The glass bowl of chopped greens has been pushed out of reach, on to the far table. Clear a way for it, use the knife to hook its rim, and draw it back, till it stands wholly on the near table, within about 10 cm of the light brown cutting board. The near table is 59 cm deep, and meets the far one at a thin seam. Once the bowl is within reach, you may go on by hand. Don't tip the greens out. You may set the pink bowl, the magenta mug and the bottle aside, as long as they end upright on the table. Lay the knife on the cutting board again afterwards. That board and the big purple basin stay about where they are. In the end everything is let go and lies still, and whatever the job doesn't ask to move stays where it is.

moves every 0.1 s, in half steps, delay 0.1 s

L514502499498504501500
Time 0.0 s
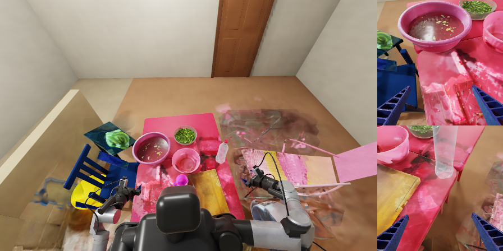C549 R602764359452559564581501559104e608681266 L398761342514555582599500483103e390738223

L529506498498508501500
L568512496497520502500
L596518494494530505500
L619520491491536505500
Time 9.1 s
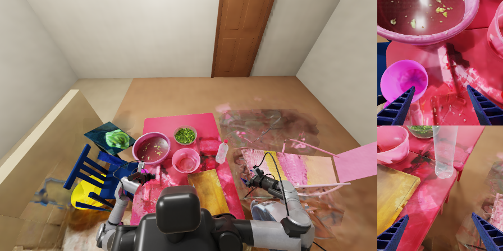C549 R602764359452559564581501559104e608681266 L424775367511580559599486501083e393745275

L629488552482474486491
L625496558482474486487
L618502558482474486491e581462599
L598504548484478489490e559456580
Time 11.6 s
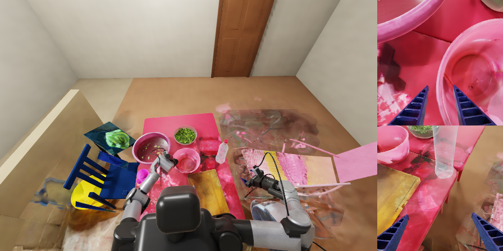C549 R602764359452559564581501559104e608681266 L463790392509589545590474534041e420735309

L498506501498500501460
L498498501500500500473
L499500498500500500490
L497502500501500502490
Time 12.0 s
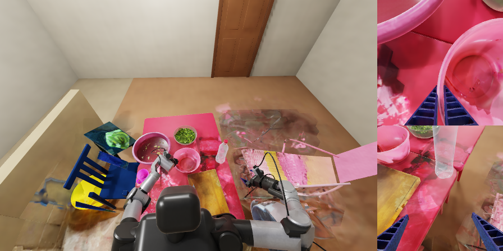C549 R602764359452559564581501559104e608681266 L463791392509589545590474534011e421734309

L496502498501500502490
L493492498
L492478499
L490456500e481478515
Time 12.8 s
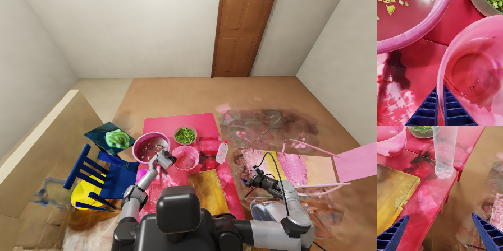C549 R602764359452559564581501559104e608681266 L460781392508589545590475535010e417730311

L502488503
L504494502
L504494502
L502494503
L502494503
L502496503
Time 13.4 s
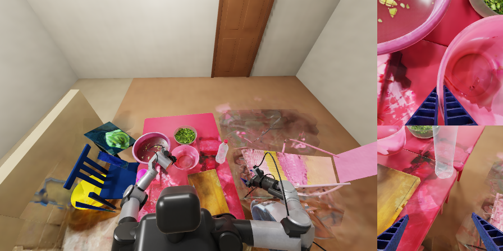C549 R602764359452559564581501559104e608681266 L461779392508589545590475534010e417730312

hold
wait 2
R489508506 L494498489
R479518511 L487498477500502500491
R451538525496502501500 L467502447497504500491
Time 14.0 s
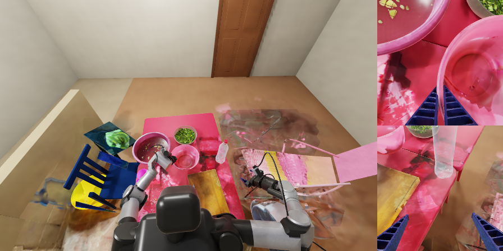C549 R601766360452559565581501559104e608682268 L460778390508589546591474534010e413731309

R430554537493504500500 L453504425497506500491
R407562544493502500493 L440504410500508500491
R400568544493500500493 L443502403500508500491
R390564544491500502491 L439500398500508500491
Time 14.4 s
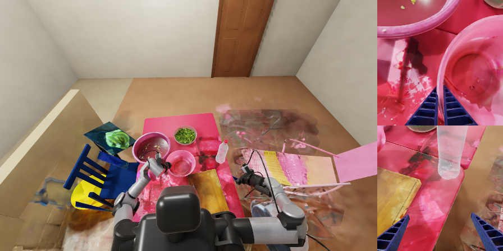C549 R585779368455563563583504556098e608687276 L449779374511589544592474529010e400735299

R387560544491500502495 L440498400500508500491e410496423
R378548536492496499492 L436502400498508501491e408484417
R376542525490494497494 L437504405501508502491
R384522506492492496490 L434506404500508500491
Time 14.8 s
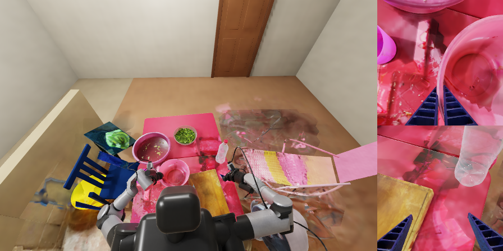C549 R563790375455568558583508555088e605692288 L436778354513589544594474524010e384735283

R422506494496492498493 L459506441
R432500487496492498500 L457506445500504500491
R446502489495496496500 L474502462
R421490463499494498493 L450512442497504502491
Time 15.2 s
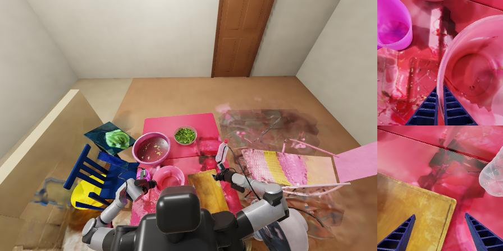C549 R548791374454571554581509558082e601687299 L427779342514589543594474521010e375730265

R410482436502494499493 L439510428500508500491
R410484406504496502491 L419518408498508501491
R419484398509502505494 L420516410498508501491
R434492392512506509493 L421518414498506501491
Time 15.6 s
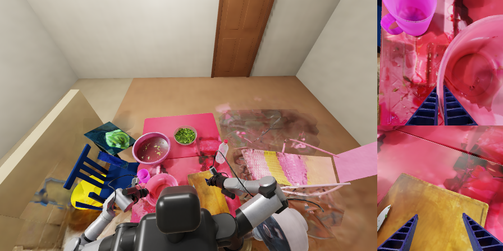C549 R532787359454567558581505559071e598685303 L414781327518589543596474514010e370721244

R443498393513508510495e521566471 L427520418498504501491
R449506395516510511494e516594468 L439526431
R455510399517514512500 L452532444497500500491
R459516398519516511494 L470534465
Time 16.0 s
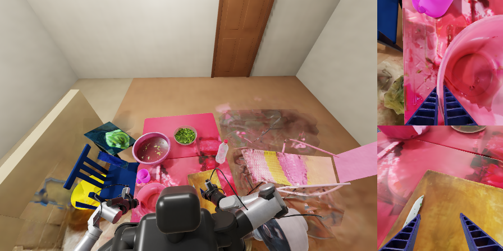C549 R522787340454555570584502554064e600701296 L402785314519589542596474510010e372713226

R463520397520518510500e485646428 L480536477
R471524406517516509495e484632404 L493526488
R483524422515516506500 L498518491
R489518450512512503500 L500508497
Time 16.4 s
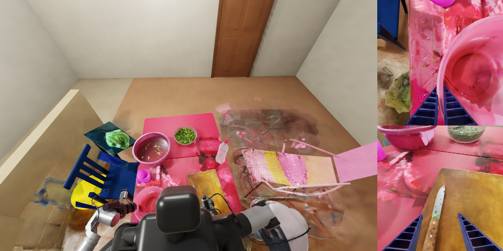C549 R515790323459540582589501545058e597724285 L400790311519589542596474511010e374713222

R493514465507506502500e489538440 L500504497
R499506486e501512459 L499502498498500501536
R504506495 L499502498498500501536
L500502497498500501528
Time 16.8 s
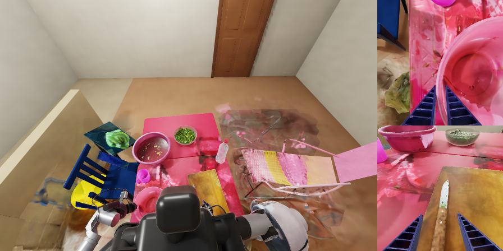C549 R514791318461537584591500542058e595731277 L400790312519589542596474511036e374713222

L501504494500500500509
L500502497
hold
hold
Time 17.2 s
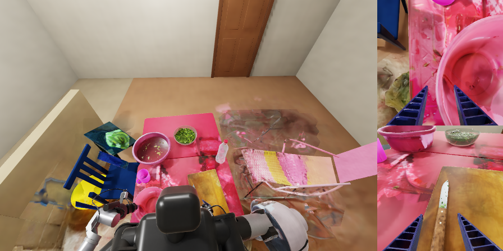C549 R514792318461537584591500542058e595731277 L400791311519589542596474511044e374713221

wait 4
R498508501 L495484491
R498516501500502500500 L492466483
R499530506499504498493 L479442483498500501506
R499542508499506498493e484524479 L469426489498502501506
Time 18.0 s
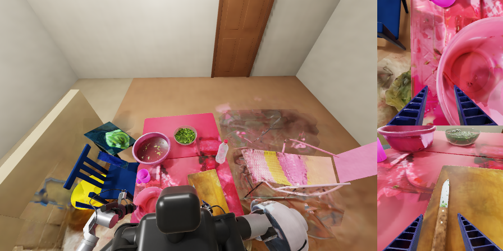C549 R513795318461538584591501541055e593733276 L398784309519589541596473512047e374709220

R500540507500506500493e484522477 L446420519501502502519
R502538503 L431422541501500502516
R501526502 L439440545502498503516
R501518502 L457458533501500502508
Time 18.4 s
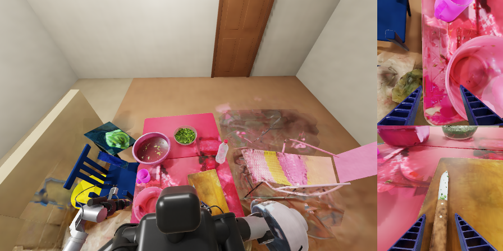C549 R513802319464538585592501539048e591736273 L387769314519589542596474512068e371703222

R500508503502500499460 L481482515498500501505
R500502503502500499460 L490494507
R500498500500500500465
R503500500500500500481
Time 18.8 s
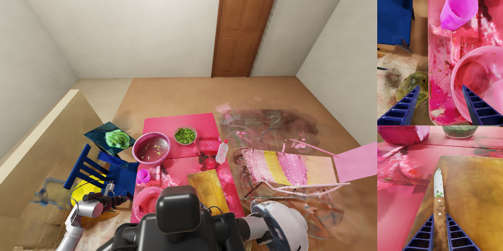C549 R513803319464538585592500539020e590737273 L385767316518589542596475512072e369701225

R501500502500500500481
R500498500500500500481
R498488504
R496476508
R493454518
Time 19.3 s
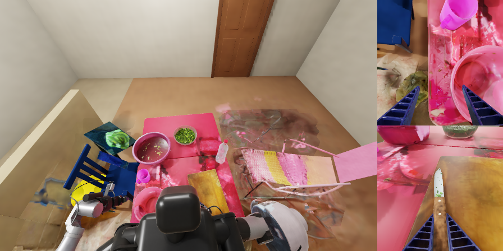C549 R513801320464538585592500539020e591736274 L385767316518589541596475512072e369701225

R491438525
R490444523
R492460516e509490495
R497482510e505494491
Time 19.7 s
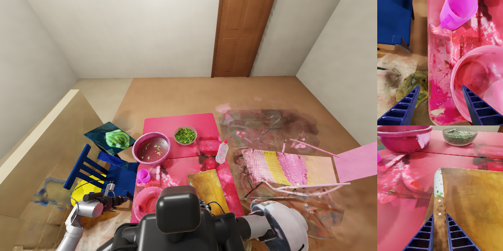C549 R511791324464537585592500539020e593733275 L385767316519589541596475512072e369701225

R500494503
R500500500
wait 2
R500498507497502502490
R502494516495504506490
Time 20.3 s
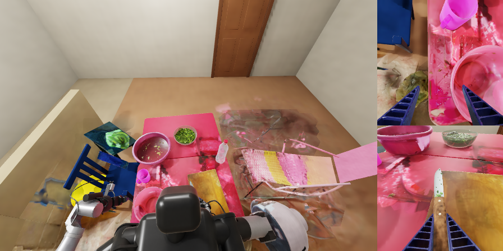C549 R511791324464539585592501538020e594732276 L385767316518589541596475512072e369701225

R503480543489510516490
R505474562483514523490
R500458588479520531490
R498452602475524537490
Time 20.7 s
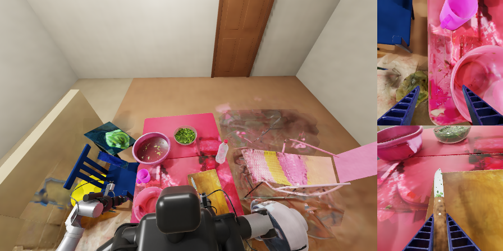C549 R513788335467546583594520526020e596728281 L385767316518589541596475512072e369701225

R488440615475524540490e506462554
R483440616475524540490e500462556
R477436621476524541490
R474440624476524538490
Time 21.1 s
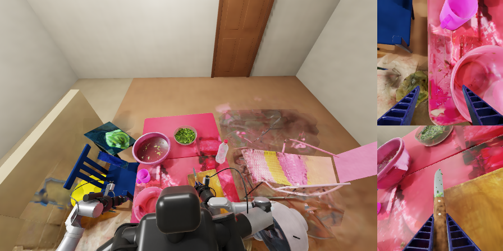C549 R509779356467554577586550502020e595720293 L385767316518589541596475512072e369701225

R476444627477524536490
R474448626477524536490
R472452628477524536490e461492558
R472458628475526537490e454500555
